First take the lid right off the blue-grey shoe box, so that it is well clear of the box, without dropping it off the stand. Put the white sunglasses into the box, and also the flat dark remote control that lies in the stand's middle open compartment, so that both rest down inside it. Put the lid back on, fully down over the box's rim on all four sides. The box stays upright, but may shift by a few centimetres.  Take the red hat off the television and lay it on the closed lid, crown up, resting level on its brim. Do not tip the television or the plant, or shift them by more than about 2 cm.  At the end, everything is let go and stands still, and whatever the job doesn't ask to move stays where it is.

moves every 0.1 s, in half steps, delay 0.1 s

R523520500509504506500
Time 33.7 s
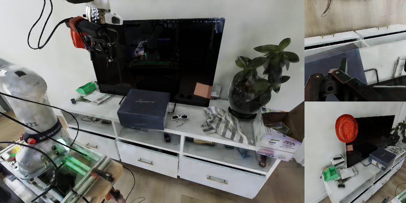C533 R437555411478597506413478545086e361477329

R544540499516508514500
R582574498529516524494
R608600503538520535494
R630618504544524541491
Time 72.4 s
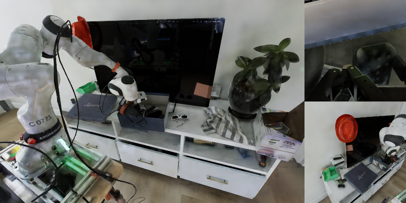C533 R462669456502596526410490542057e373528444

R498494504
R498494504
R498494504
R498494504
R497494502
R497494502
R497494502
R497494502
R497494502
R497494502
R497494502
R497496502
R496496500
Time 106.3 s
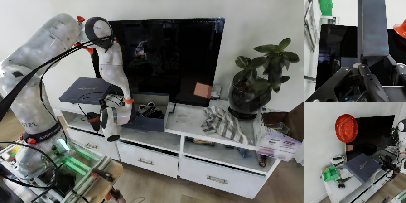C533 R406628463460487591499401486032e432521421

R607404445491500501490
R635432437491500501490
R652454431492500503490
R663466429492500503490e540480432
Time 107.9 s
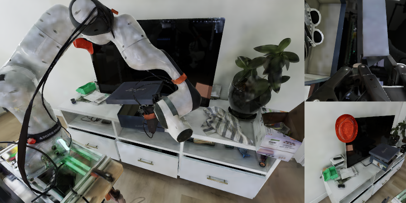C533 R497613429469511594489401508032e449513391

R549522503500492507490
R527512505503494508490
R510504505505494508490
R505498504505496508490
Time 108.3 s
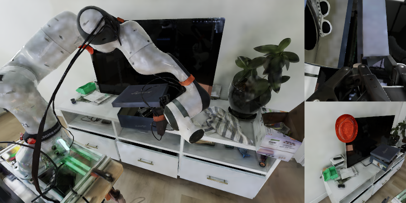C533 R505616428467514594489401510032e452519389

R502496503505496508490
R502494503505496508490
R501494502507496507490
R500496500505498504490
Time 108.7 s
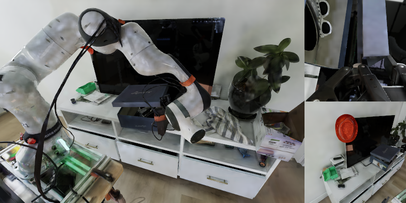C533 R505616429466512593491401510032e453520389

hold
hold
hold
hold
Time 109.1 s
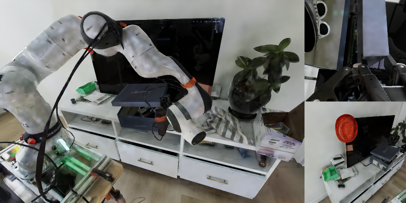C533 R505617428465510593492401508032e454522388

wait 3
R499502506
R499504510
R500508514
R502512518
R502518518
R501524516
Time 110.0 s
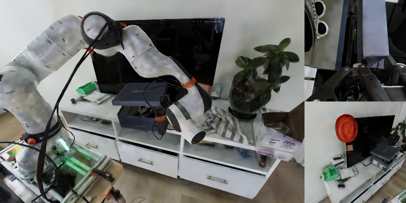C533 R505616430465509593492401506032e454522389

R501534513
R502544511
R504552510
R503554508
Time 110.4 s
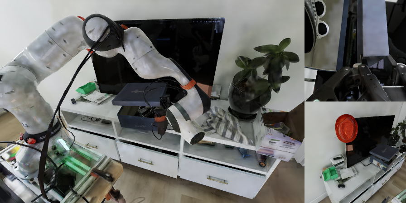C533 R505618431465508593493400506032e454524389

R505552504
R506550501
R512540493
R517532485
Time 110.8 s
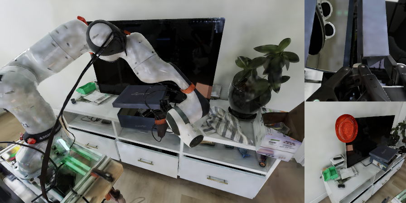C533 R505624432465508593494400507032e455528389

R521524480
R523520476500498496490
R520518476
R518518477
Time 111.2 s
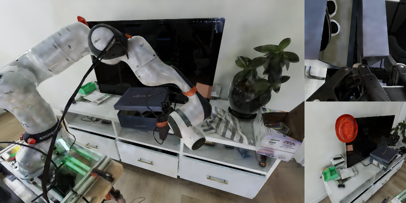C533 R507626430466509593493401507032e456530388

R516518480503496501490
R515518483
R517520485504496502490
R517522485
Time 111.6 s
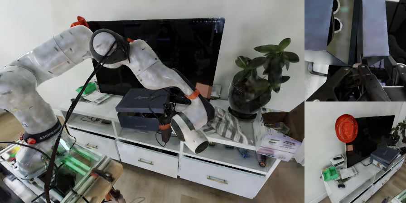C533 R510628427465509593493400506032e458534385

R515526486504496502490
R513532487505498504490
R511536488507498503490
R511538488507498503490
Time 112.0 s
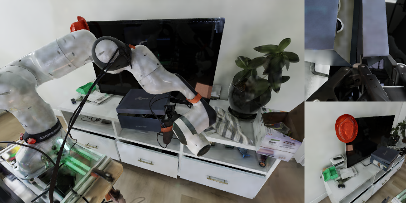C533 R511630427464506593494400504032e459539383

R510538489507498503490
R510538489507498503490
R510530489504498502514
R508522490503498501511
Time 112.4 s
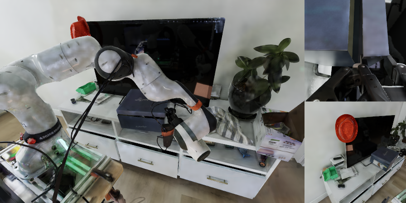C533 R511634426464502593497400500032e460545380

R509516492500500500511
R507512493499500498506
R511512495
R516514495
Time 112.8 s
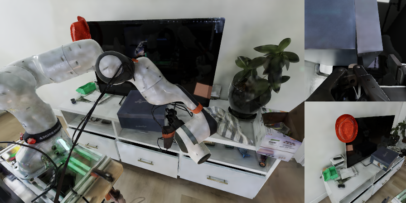C533 R512635425464500593497400499043e460548379

R514526496503498501500
R511536498507500503500
R506548499508498505500
R502556499510498505500
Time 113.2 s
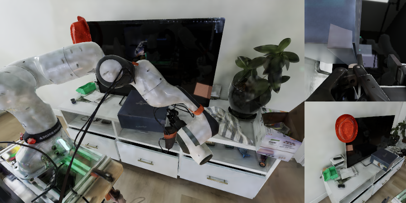C533 R514637425464499593498400498043e460552377

R500558500510498505500
R500556500509498504500e491586456
R503548493507498503500e491576456
R507540484
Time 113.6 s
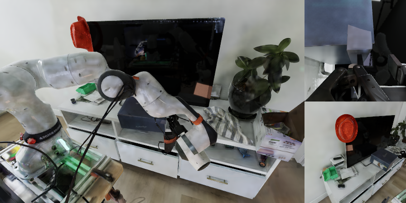C533 R514642426465491593502400491043e460561373

R508532471
R508526464496494498500
R504518457496494498500
R497514454496494498500
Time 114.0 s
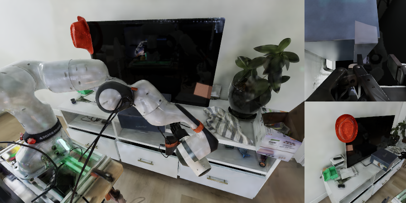C533 R516644422466489594502401489043e459567367

R494514457496494498500
R490514461494494499500
R489516474494492499500
R486518478493492497493e496510479
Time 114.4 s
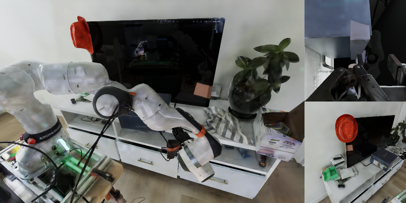C533 R518643416467488594502401488043e458569363

R486518481493492497493e496508479
R490518480493494497494
R496518479493496497500
R497518480493498497500
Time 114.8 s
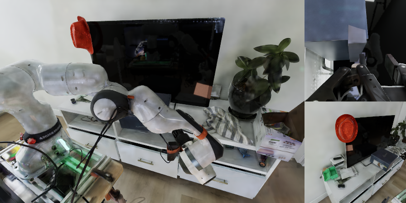C533 R517643412465488593503401488036e458569360

R496520486493498497500
R493520493494496499500
R490522499494496499500
R489522502494496499500
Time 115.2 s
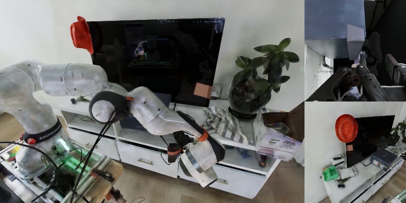C533 R518642410466488593502401488036e458570359

R489522502494496499500
R489522502494496499500
R494518501494496499500
R498514501
